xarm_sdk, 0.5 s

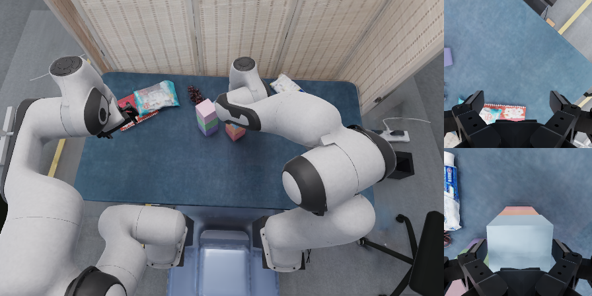R 477 -48 187, 1 0 -100, -79 -62 0, 85. L 311 360 365, 1 0 -100, -61 79 0, 85. Camera -39 12 1123, 36 0 -93, 3 -100 0
right.set_servo_cartesian([476.6, -47.5, 187.3, -179.8, -0.3, -52.0])
right.set_gripper_position(847)
left.set_servo_cartesian([311.1, 359.6, 365.1, -179.9, 0.4, -142.5])
left.set_gripper_position(850)

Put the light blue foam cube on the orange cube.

right.set_servo_cartesian([476.4, -46.8, 264.7, -179.9, -0.1, -52.1])
left.set_servo_cartesian([311.2, 359.5, 365.0, -180.0, 0.3, -142.5])
